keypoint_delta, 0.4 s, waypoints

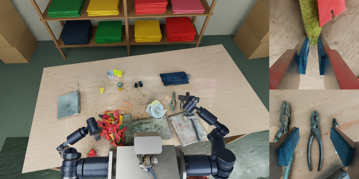R 437 1260 707, 8 84 53, 99 1 -16, 43. L -367 1350 391, -9 99 -5, 49 0 -87, 12. Camera 1363, -2 84 54, 100 2 0

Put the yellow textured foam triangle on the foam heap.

R500500500505500500496500501 L470497508498499505505500494
